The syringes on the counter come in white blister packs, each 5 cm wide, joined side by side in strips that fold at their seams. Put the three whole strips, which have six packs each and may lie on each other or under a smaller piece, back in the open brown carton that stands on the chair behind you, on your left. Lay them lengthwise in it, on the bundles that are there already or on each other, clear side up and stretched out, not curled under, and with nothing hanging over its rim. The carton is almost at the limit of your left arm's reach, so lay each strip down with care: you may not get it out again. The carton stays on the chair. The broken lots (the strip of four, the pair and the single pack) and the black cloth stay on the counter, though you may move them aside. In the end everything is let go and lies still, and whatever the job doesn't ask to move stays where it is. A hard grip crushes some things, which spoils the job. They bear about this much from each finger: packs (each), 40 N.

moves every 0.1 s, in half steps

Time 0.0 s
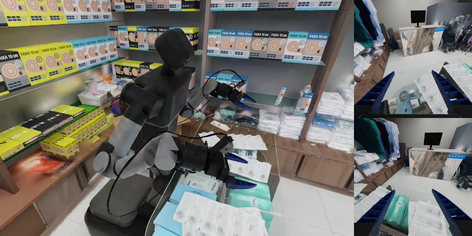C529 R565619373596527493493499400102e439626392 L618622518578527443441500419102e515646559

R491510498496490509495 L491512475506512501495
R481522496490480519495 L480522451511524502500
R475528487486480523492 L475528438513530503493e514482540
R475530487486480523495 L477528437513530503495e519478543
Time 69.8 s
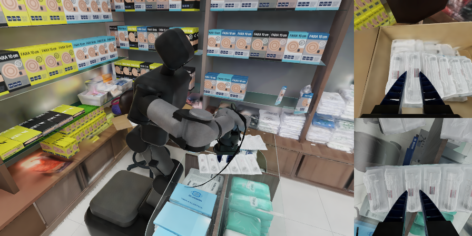C529 R561670443500598521600500499029e518582385 L415721649472576559590500544031e462628564

R507500513 L496512491
R507500513 L498512490
R507500513 L498510492
R506500509e507490507 L499506496
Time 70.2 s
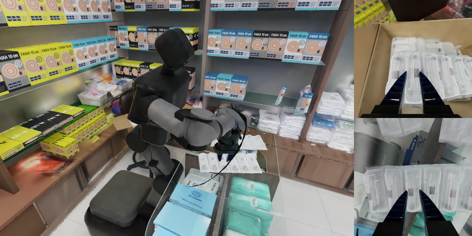C529 R562671445500598521600500499029e519583386 L414723648472576558590500544031e463629564

R503500504e505488503
hold
hold
hold
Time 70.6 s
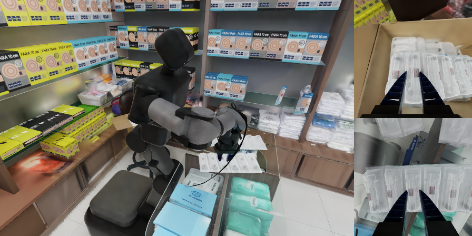C529 R562671445500598521600500499029e520581387 L414723648471576558590500544031e463629565

R502498502500502500514 L500500498498500500514
R502498502500502500514 L500500498498500500513
R502498500500500500512 L500500500500500500511
R505496503
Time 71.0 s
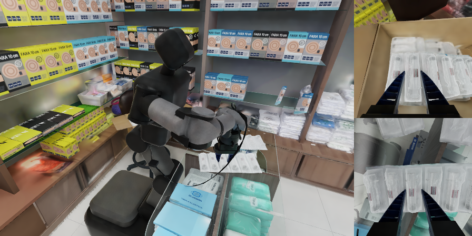C529 R562671445500598520600501498042e520582387 L414724648472576558590500544043e463629565

R505496503
R502496502
hold
R498456488 L502462522
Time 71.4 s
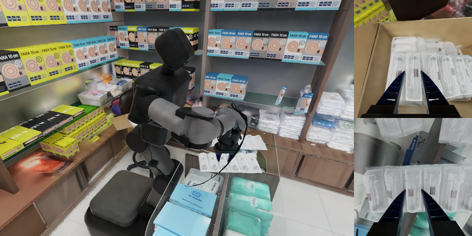C529 R562670445499598521600501498042e519580386 L415723648471577557589500545043e463628564

R493414477500502500500 L505426542
R493420458501506496500 L519420551
R487450448503508495500 L539440539
R485476456502508500500 L537468521
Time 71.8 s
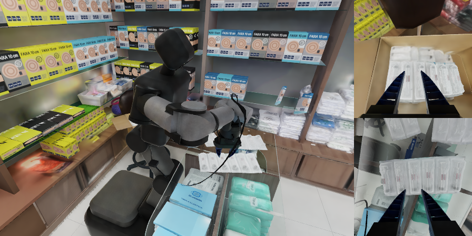C529 R560657437502598522600499494042e512573380 L420710656471576558589500545043e458627560

R483484457502510500500 L539470522
R477486448502510500500 L545472519
R476486435502512500500 L559466527
R476486435504514499500 L561466526
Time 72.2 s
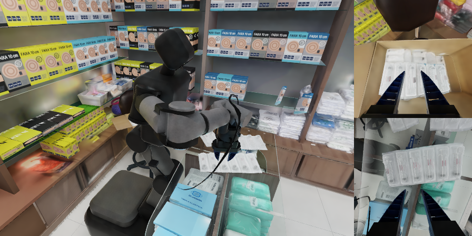C529 R556653427504597523599499487042e503570373 L429704660471576558589500545043e459627559

R476486435504514499500 L559466527e498492509
R474486434502514500500 L559468527e499490515
R474486436502514500500 L556466525
R476486435504514499500 L558466523
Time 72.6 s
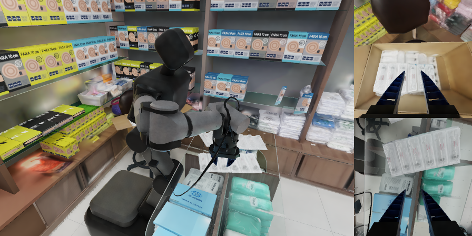C529 R551650414507597525597499478042e491567368 L440697664471576558589500545043e459626561

R476486433504514499500 L561466518500504500500
R476486432502514500500 L562468514500506500500
R476486432502514500500 L563470509500506500500
R476486433504514499500 L565470509500506498500
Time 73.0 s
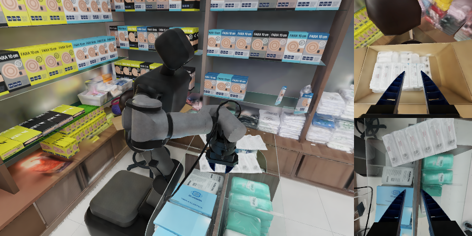C529 R546647401510596527595499469042e480564366 L451691666472577558590500543043e460626563

R485492458502510500500 L542482506
R488494464500510500500 L536484505502504500500
R486492462502508502500 L537484503
R485490458502508502500 L542482506500504500500
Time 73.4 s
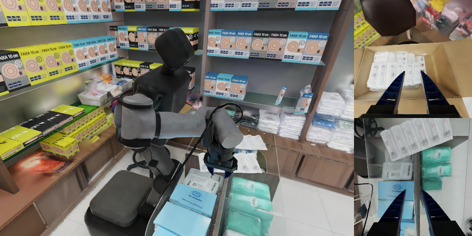C529 R544645394511595528593500464042e474562365 L459687667474576559591500541043e461627564

R490496473500506500500 L526488505e513510503
R492498479500506500500 L521492502e512512500
R492496479 L523492501
R492496479502504500500 L523490501500502498500
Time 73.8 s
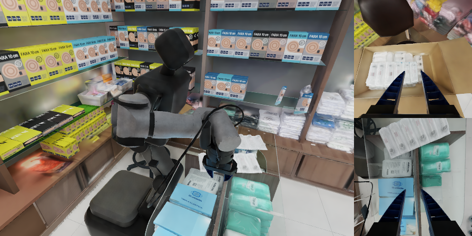C529 R542644390512595528592500461042e471562365 L463685668474577559592500540043e463628564

R492498483 L519490504
R492498483500504500500 L515492503
R493498485 L513492503
R493500487500504500500 L513494501502502500500
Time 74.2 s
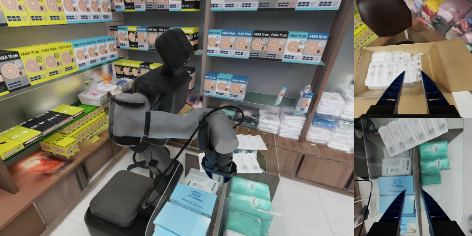C529 R541643387513595528591499459042e469561365 L466684668475577559592500539043e463628565

R493500487 L515494501
R496500489 L513496501
R496500493 L508500500
R497502496 L504500501
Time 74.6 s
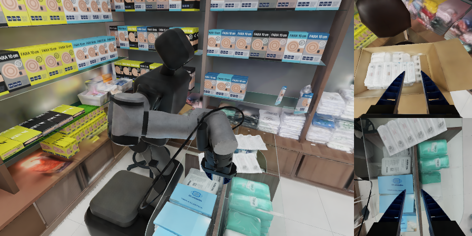C529 R541643385514595528591499458042e469561365 L467683668475576560592500539043e463628565

R498502498
R498502498
R498502498
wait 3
L513496501500506500500e500498502
L544486507500516500500e501498504
L588472512502532500500e504498509
L631456512504546497500e506498511
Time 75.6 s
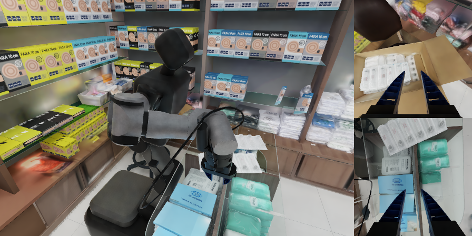C529 R541643385513595528591499458042e469561365 L480679670486576563597499523043e464628566

L666444502505560497500e507498513
L695430486508572500500e508496517
L715420462513580501500e510496518
L723412433515586501500e510496518
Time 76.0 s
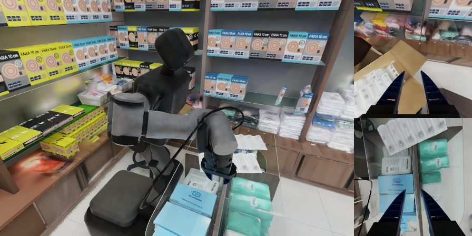C529 R541643385513595528591499458042e469561365 L520665664521572566595500470043e466627570

L721410403519590502500e512496518
L709406375523592503500e512494520
L689410349525592503500e512494518
L662414334527590503500e512494518
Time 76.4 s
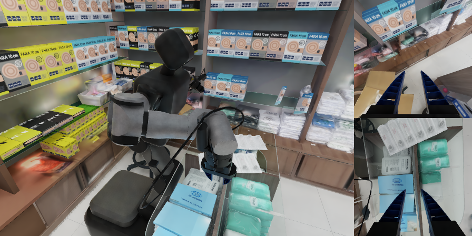C529 R541643385513595528591499458042e469561365 L562646638559563550556512418043e468626573

L631424326529584502500e511496516
L601434328529576500500e509496514
L573448340525568501500e509496512
L550460365522554499500e508496511
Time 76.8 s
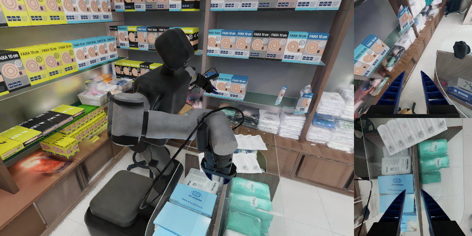C529 R541643385513595528591499458042e469561365 L581634604579556525508530405043e470625576

L530472398516540499500e506498507
L514484438510524500500e503498504
L503494477504508499500e500498502
L501500496
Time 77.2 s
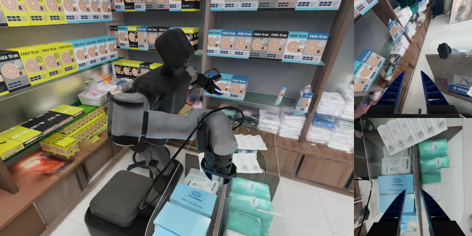C529 R541643385513595528591499458042e469561365 L584631593582554516495536407043e471625577

hold
hold
hold
L502504498498502500500e502500502
L512512481494506501500e511508502
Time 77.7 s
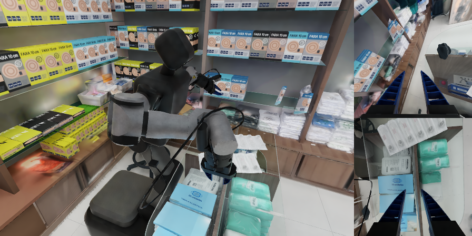C529 R541643385513595528591499458042e469561365 L585631592582555515494535407043e471626577

L530524459486510501500e525518501
L545534431480516500500e541528500
L556540407473522499500e553534497
L565542380469530500500e565538497
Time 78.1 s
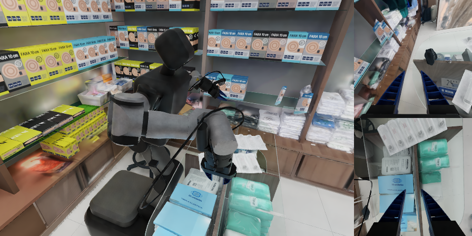C529 R541643385513595528591499458042e469561365 L594638577583556496482520404043e480631577

L572540356468536503500e580540494
L571534332468540503500e592540489
L564526307468546503500e599536484
L554518289470550504500e606530478
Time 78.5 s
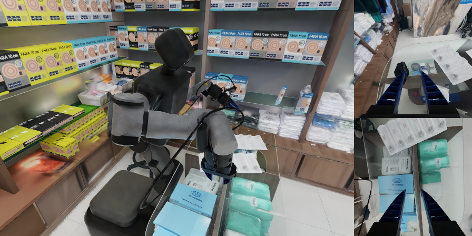C529 R541643385513595528591499458042e469561365 L607645542575553460454498411043e498638574

L540510277475554505500e613524473
L520502271480558504500e618516467
L500496273487558505500e617506464
L479494282493558506500e618494459
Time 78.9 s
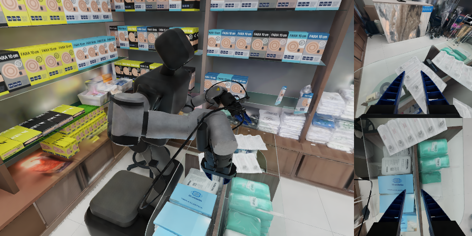C529 R541643385513595528591499458042e469561365 L610646497550549428424486437043e520640568

L462494296500558502500e613484456
L450500316506556501500e609476453
L442506340512554500500e602466452
L442514367518550498500e595460454
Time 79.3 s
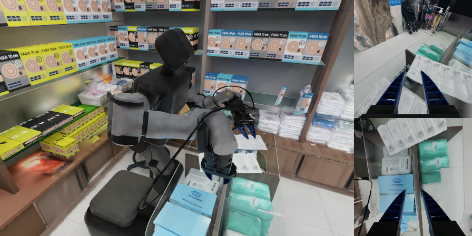C529 R541643385513595528591499458042e469561365 L600647462519553418406487469043e541635559

L445522393522544496500e585454456
L452526416523538493500e573452460
L461530439523532493500e562452463
L473530459523526491500e552452467
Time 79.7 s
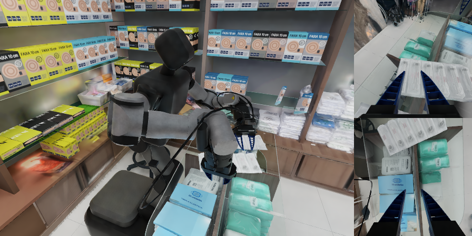C529 R541643385513595528591499458042e469561365 L590653446501566425400494493043e556626551

L483528475523522491500e545454472
L491524486521516492500e536458476
L498520492517512492500e529466480
L502514498511508496500e520476486
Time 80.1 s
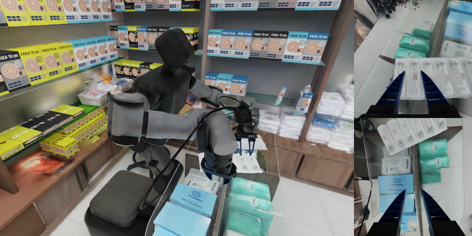C529 R541643385513595528591499458042e469561365 L589658443497575434400499503043e562619546

L502508500507504496500e511484492
Le505492497
hold
hold
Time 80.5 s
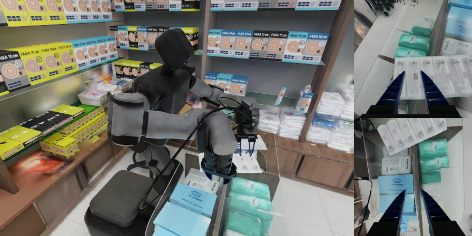C529 R541643385513595528591499458042e469561365 L589659443497577436400500504043e563618546

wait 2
L498518502
L497536507500496500500
L496542509
L495524503
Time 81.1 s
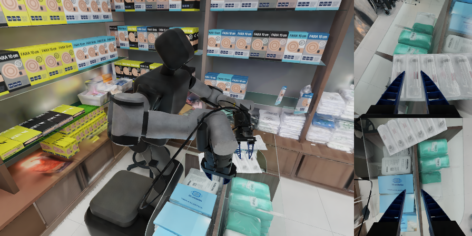C529 R541643385513595528591499458042e469561365 L589664444499577436400500502043e562620547

L496518499
L498522500
L498524500
L498518500
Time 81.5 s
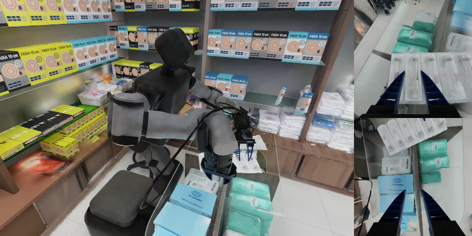C529 R541643385513595528591499458042e469561365 L589668444499577436400500502043e561621547

L498514500
L498514500
L498516500
L498516500
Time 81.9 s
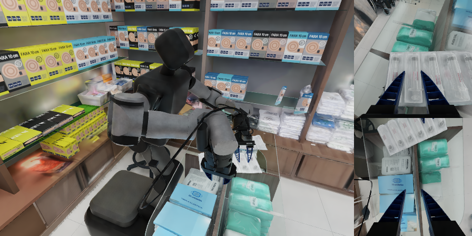C529 R541643385513595528591499458042e469561365 L589670444499577436400500502043e560622547

L498510500
L498504500500500500460
L498502500500500500460
L498502498500500500467
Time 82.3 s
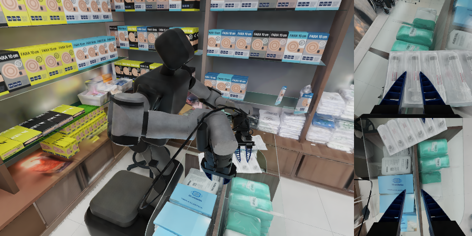C529 R541643385513595528591499458042e469561365 L589671444499577436400500502032e560622547

L498500498500500500468
L498500498500500500469
L498502500500500500468
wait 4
L500494500
L498488500
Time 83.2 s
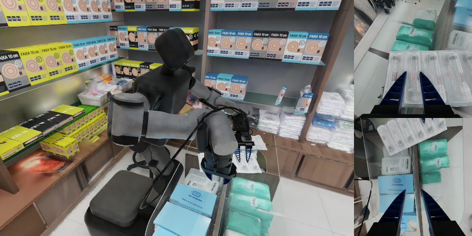C529 R541643385513595528591499458042e469561365 L588671444499577436400500502032e560622547

L500480500
L502472500
L504466499498498500490
L502462498
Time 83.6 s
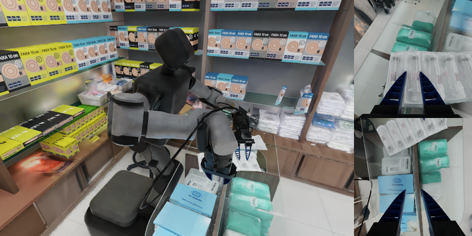C529 R541643385513595528591499458042e469561365 L587667444499577436400499501032e561621547

L502458498
L502454498
L504450499496498499490
L502446500
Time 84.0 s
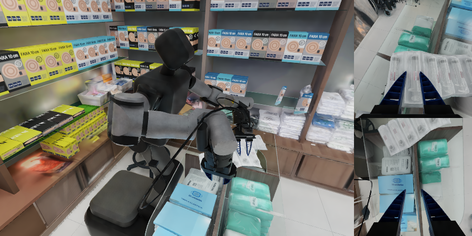C529 R541643385513595528591499458042e469561365 L587658444499576435400499501032e563618548

L500440500
L500436500498498498490
L500430500e521456512
L498426502497496496490e524448516
